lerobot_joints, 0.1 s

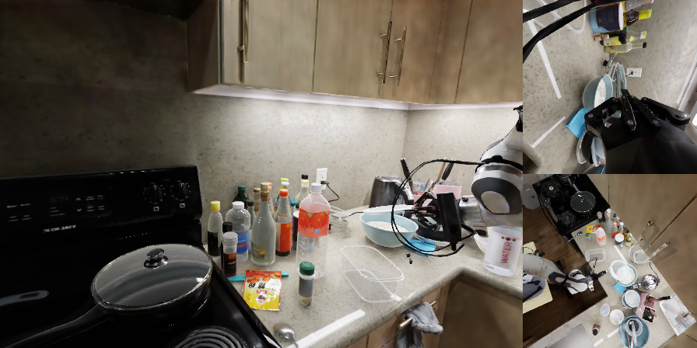R joints -26 37 -8 -104 126 134 -50, 704 -340 199, 94 6 -33, 33 -1 94, 3. Camera 172 475 490, 89 -42 -20, -42 -91 2
{"j1.pos": -26.1, "j2.pos": 36.7, "j3.pos": -7.8, "j4.pos": -104.3, "j5.pos": 125.6, "j6.pos": 134.1, "j7.pos": -50.3, "grip.pos": 3}

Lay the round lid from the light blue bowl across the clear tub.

{"j1.pos": -29.6, "j2.pos": 33.7, "j3.pos": -8.4, "j4.pos": -111.8, "j5.pos": 115.4, "j6.pos": 118.4, "j7.pos": -52.8, "grip.pos": 0}
